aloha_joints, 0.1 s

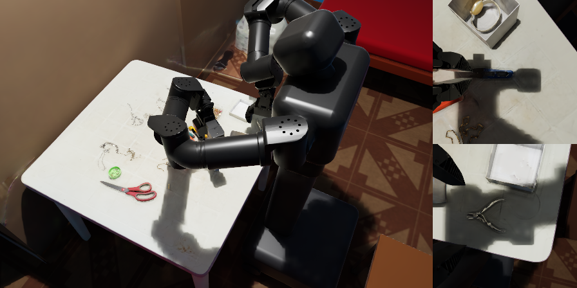R joints -92 -28 114 -137 77 -70 33, 179 -112 42, 0 0 -100, -98 -19 0, 94. L joints -85 28 -103 -93 -26 -60 -68, 330 87 57, -8 7 -99, 61 79 1, 11. Camera -81 794 1232, 27 -51 -82, -89 -46 0
[-1.490, 0.497, -1.796, -1.631, -0.455, -1.041, -1.191, 0.12, -1.612, -0.485, 1.987, -2.388, 1.336, -1.225, 0.583, 1.00]

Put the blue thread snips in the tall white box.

[-1.490, 0.497, -1.796, -1.632, -0.455, -1.039, -1.191, 0.36, -1.612, -0.485, 1.987, -2.388, 1.336, -1.225, 0.583, 1.00]
